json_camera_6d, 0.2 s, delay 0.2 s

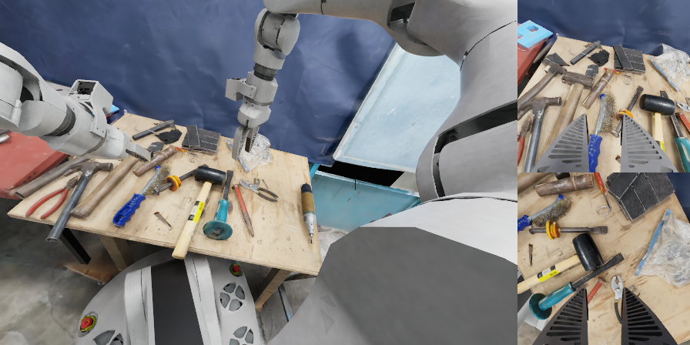R -54 -67 670, -27 73 62, 52 -43 73, 59. L -329 -40 549, -10 17 98, 99 4 9, 59. Base. Head -27 47. Camera 578, 23 -70 -68
{"right": {"position": [-0.054, -0.067, 0.670], "rotation": [-0.809, -0.525, 0.264, 0.521, -0.434, 0.735], "gripper": 0.059}, "left": {"position": [-0.329, -0.040, 0.549], "rotation": [0.024, -0.985, 0.172, 0.995, 0.040, 0.093], "gripper": 0.059}, "base": [0.000, 0.000, 0.000], "head": [-0.479, 0.816]}

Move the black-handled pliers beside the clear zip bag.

{"right": {"position": [-0.048, -0.062, 0.674], "rotation": [-0.816, -0.521, 0.250, 0.510, -0.446, 0.735], "gripper": 0.060}, "left": {"position": [-0.329, -0.040, 0.549], "rotation": [0.024, -0.985, 0.172, 0.995, 0.040, 0.094], "gripper": 0.060}, "base": [0.000, 0.000, 0.000], "head": [-0.479, 0.816]}
